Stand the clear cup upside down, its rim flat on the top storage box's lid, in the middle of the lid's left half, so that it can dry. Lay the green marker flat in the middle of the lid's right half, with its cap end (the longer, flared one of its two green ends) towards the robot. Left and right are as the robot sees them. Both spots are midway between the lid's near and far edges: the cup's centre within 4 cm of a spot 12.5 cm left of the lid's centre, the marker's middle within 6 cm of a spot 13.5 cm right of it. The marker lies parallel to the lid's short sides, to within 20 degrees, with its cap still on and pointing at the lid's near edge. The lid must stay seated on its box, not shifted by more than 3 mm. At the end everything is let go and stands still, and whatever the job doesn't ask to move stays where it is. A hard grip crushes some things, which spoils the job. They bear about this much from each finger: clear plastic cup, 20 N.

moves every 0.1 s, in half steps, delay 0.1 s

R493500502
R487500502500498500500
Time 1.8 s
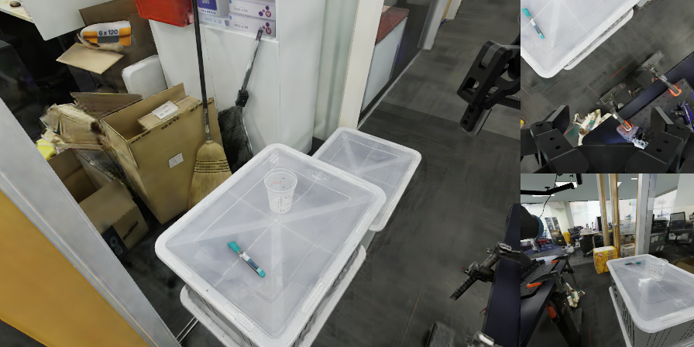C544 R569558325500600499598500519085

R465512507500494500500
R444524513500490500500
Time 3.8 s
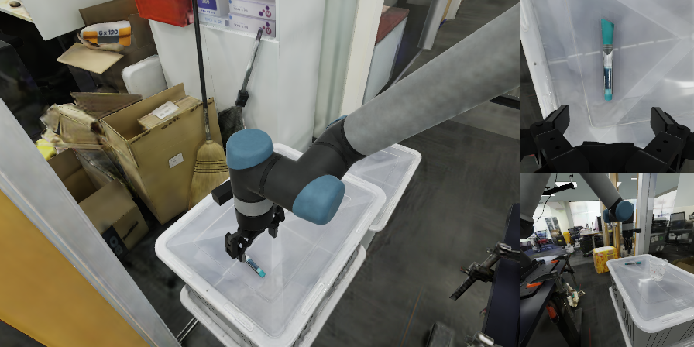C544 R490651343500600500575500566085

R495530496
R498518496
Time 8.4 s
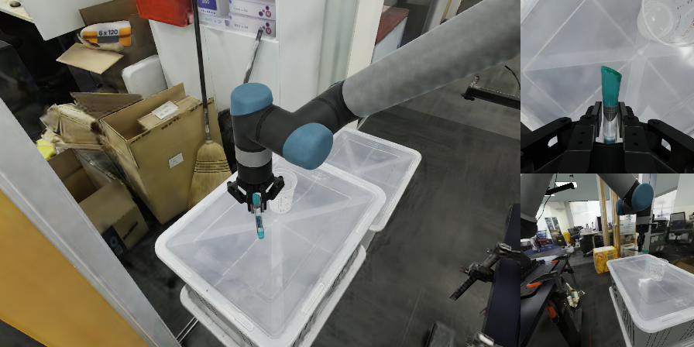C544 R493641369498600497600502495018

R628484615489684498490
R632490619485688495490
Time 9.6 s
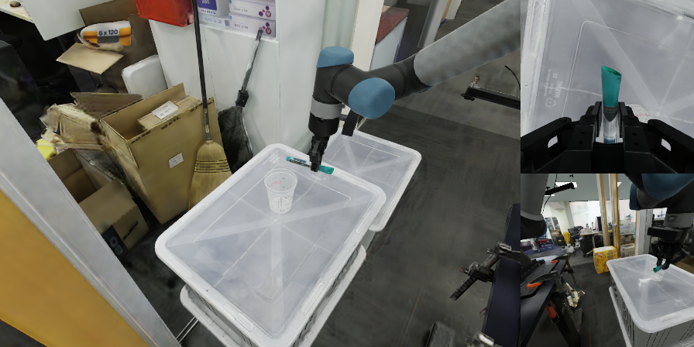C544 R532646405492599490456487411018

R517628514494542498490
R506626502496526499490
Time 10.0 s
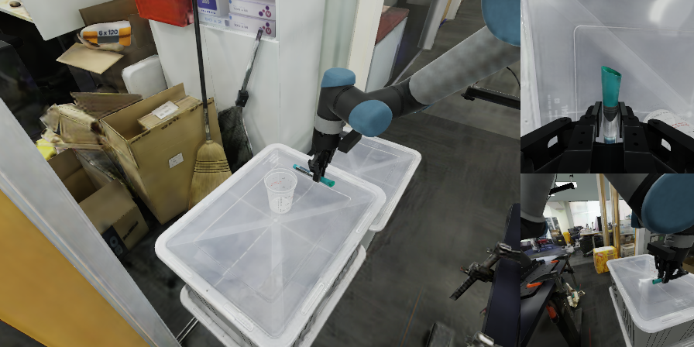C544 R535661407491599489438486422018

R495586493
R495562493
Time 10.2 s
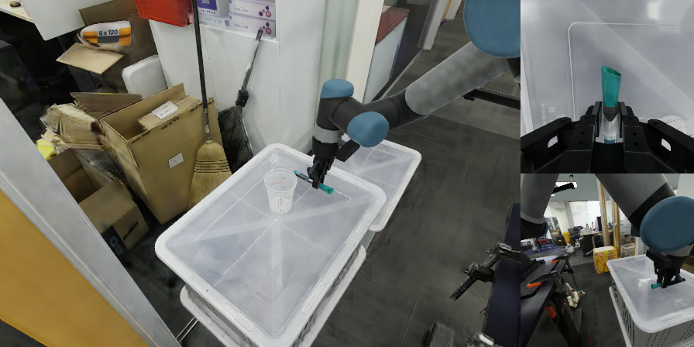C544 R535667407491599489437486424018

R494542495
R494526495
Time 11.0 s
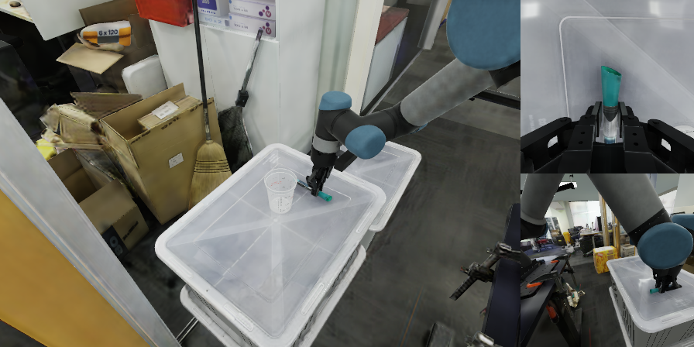C544 R534674406491599489436486424018

hold
hold
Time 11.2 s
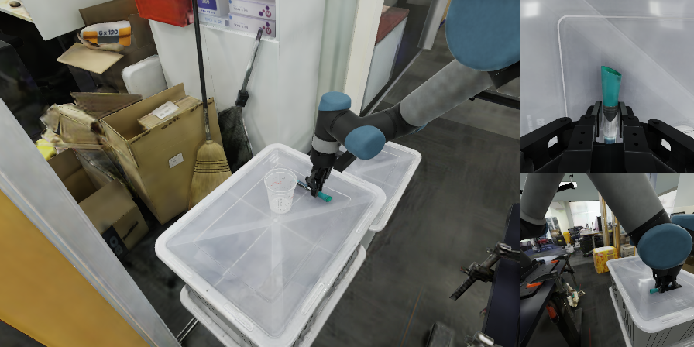C544 R534674406491599489436486424018

hold
hold
R502498501500500500514
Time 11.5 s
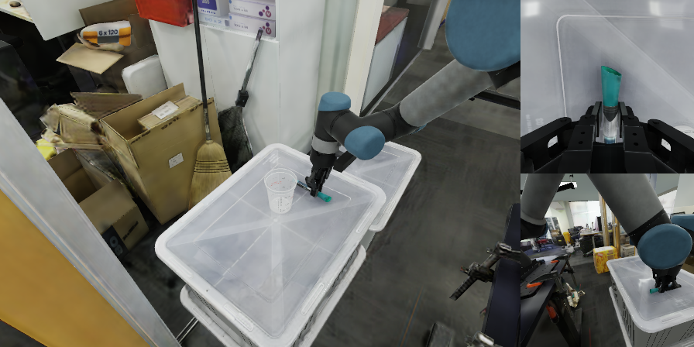C544 R534674406491599489436486424018

R502498501500500500508
R502494501500500500508
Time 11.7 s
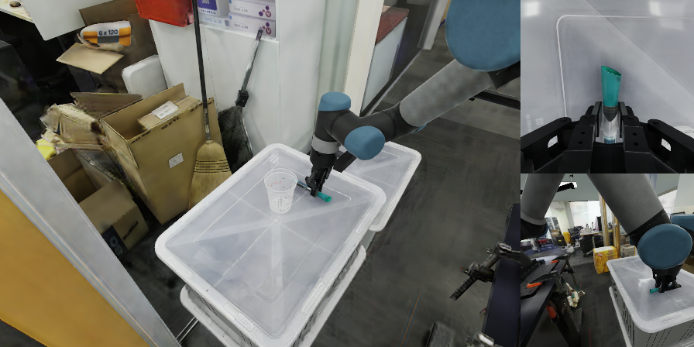C544 R534674406491599489436486424018

R502490501500500500508
R503472503497502500506
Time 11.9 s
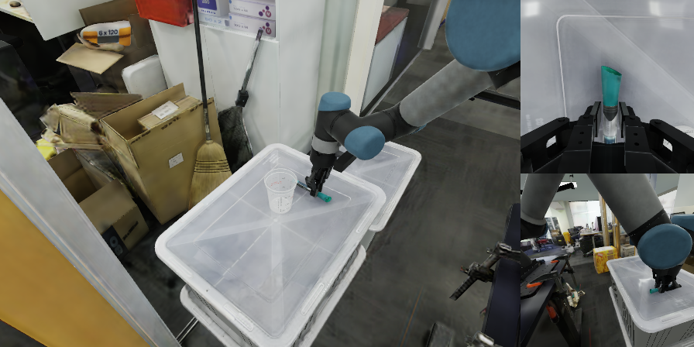C544 R534674406491599489436486424028

R505454507
R506436508490514505500
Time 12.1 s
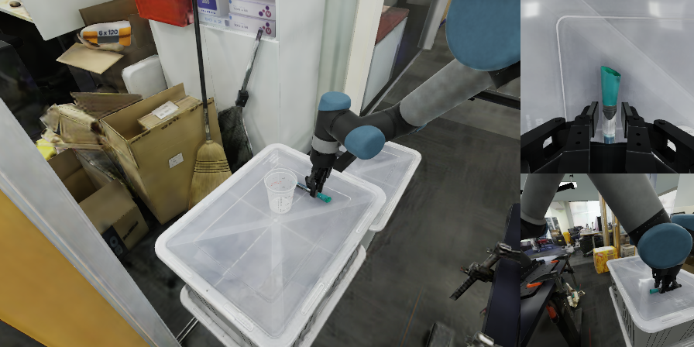C544 R534673405491599489436485424026

R506422511485524508500
R505426510470542514500
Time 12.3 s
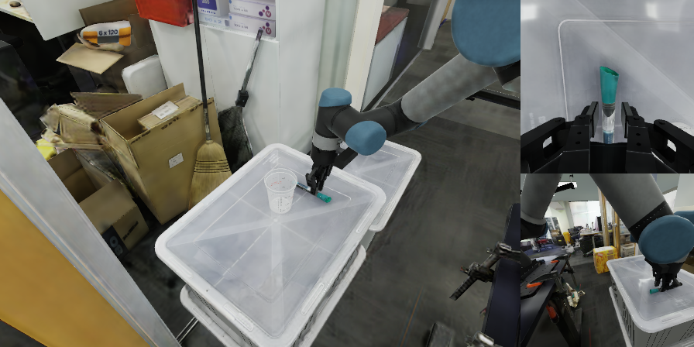C544 R534669406490599487435483426026

R502434510459556517500
R498450509442574521500
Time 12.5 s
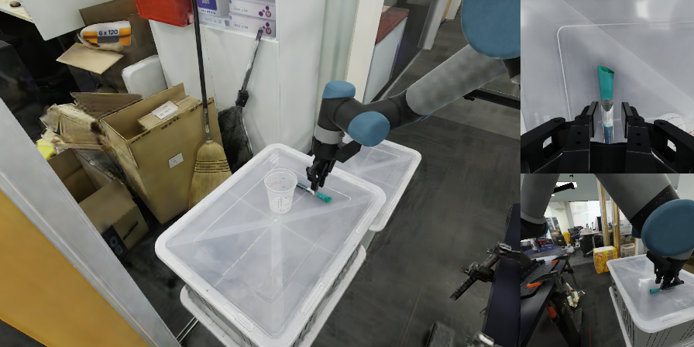C544 R534665406486597481429477434026

R493464508429588521500
R485474508411600518500
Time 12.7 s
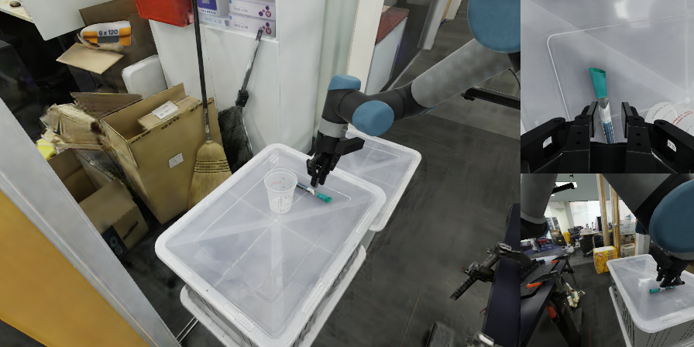C544 R534663406478593472421466449026

R477482509396606514500
R468488509383606507540
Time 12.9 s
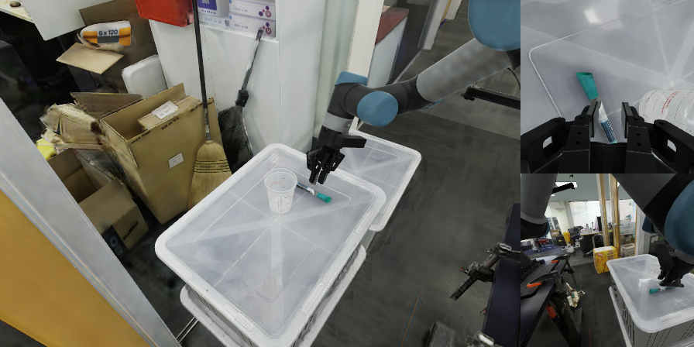C544 R533662406467586461414455474026

R460492510371602503540
R454494513368592497540
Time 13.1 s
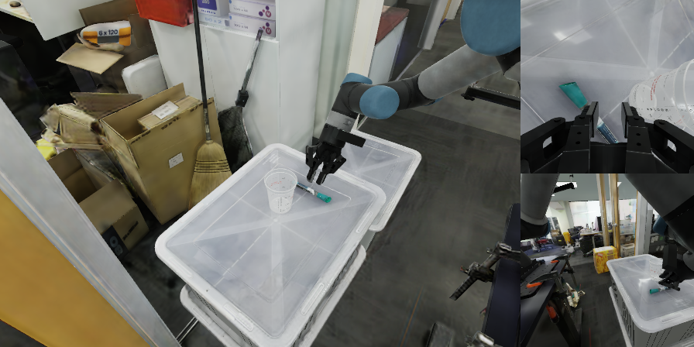C544 R530661406456574449413451505026

R453498515365582495540
R452500516373568491540
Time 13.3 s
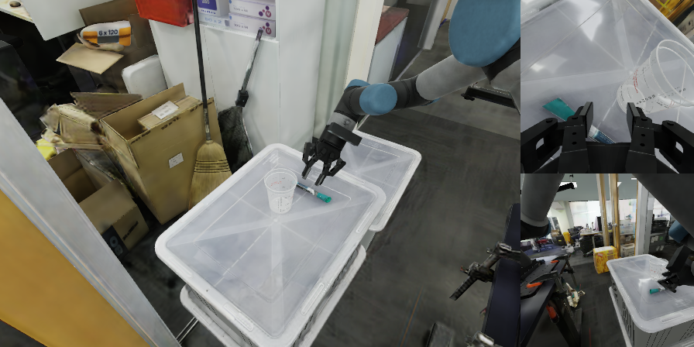C544 R527661406445558440417457534053

R454504516380556489533
R460506516397542491519
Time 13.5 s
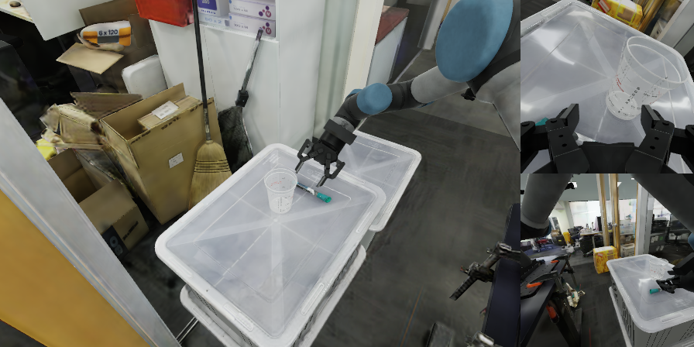C544 R524661407437542435422470555066

R467508514413530491519
R477508512436520492512
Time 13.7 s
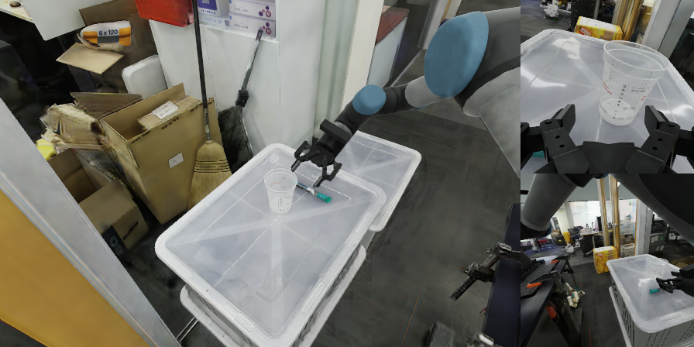C544 R522661408433529432427485566083

R484508510454514495500
R492506506471508496500
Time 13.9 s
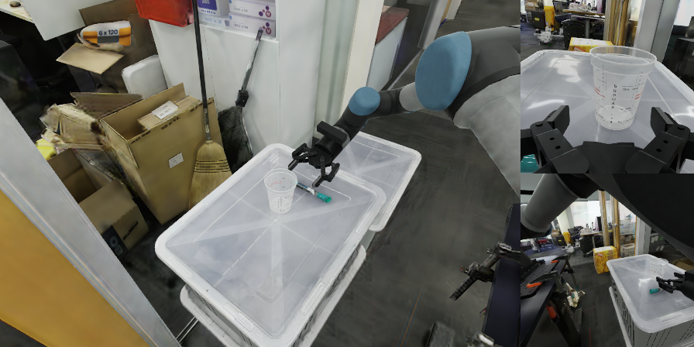C544 R520662408430522431429494570085

R496504505483504498500
R500502503490502499500
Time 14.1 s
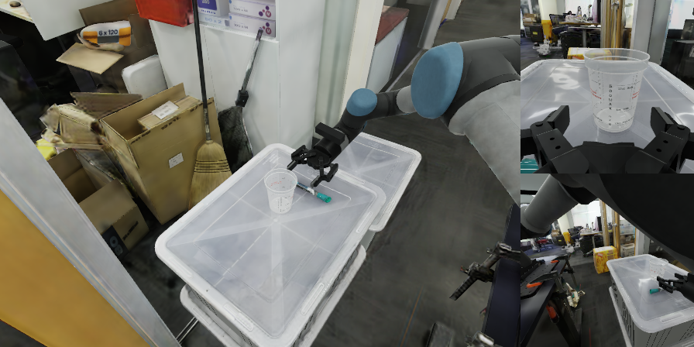C544 R520662409430518431430499571085

hold
hold
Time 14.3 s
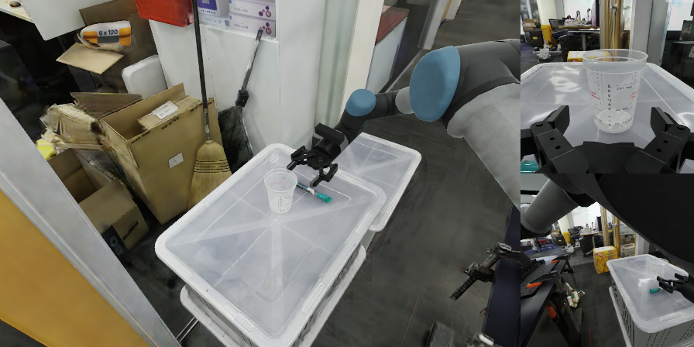C544 R519662409430517431430500572085

hold
hold
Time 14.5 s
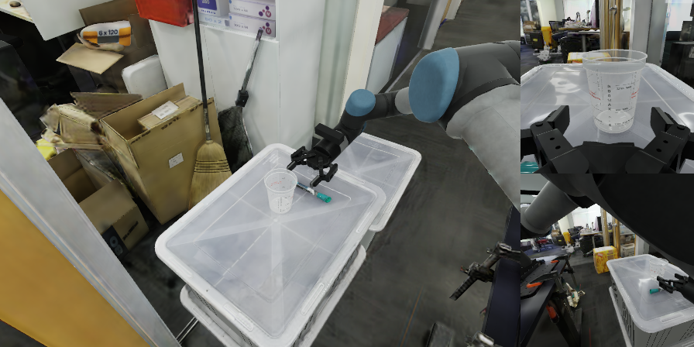C544 R519662409429517431430500572085

hold
hold
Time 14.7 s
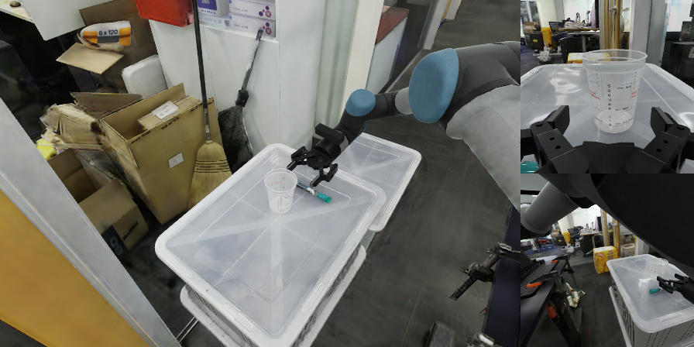C544 R520662409429517431430501572085

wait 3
R493502496
R487504491
R469508478
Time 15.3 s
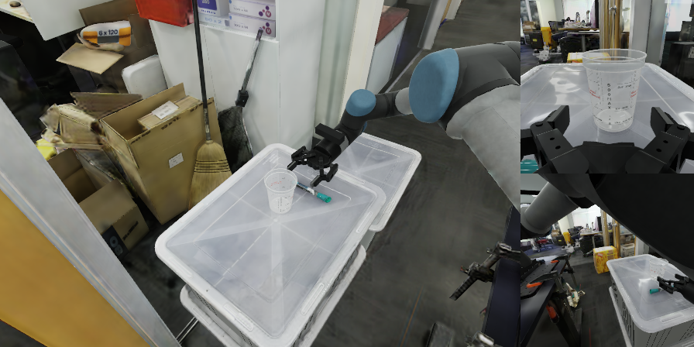C544 R520662409429517431430500572085

R452514464499500502500
R437518448
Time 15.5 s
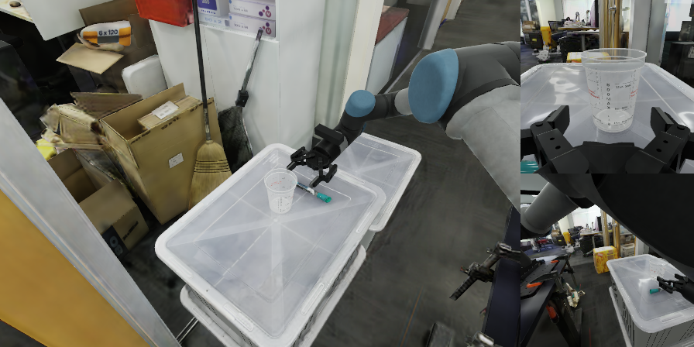C544 R518663408429517431430500572085

R426522436
R429522436
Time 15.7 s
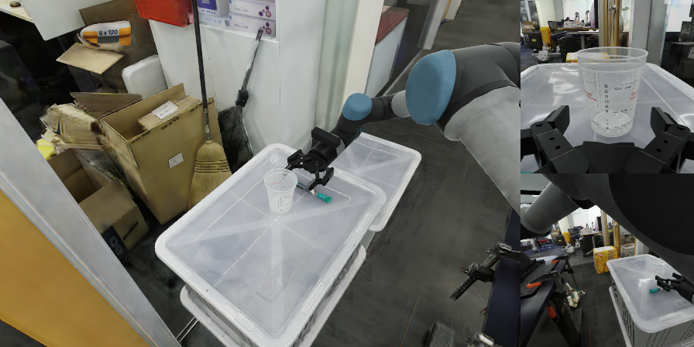C544 R514665405429516431431500572085

R434518438
R450510454
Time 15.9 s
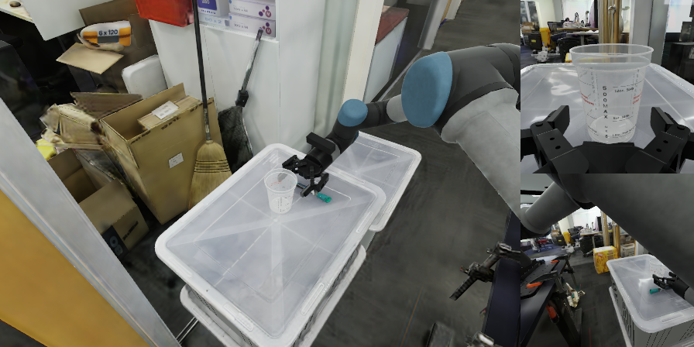C544 R511666402429516431431500572085

R464504469
R477498480
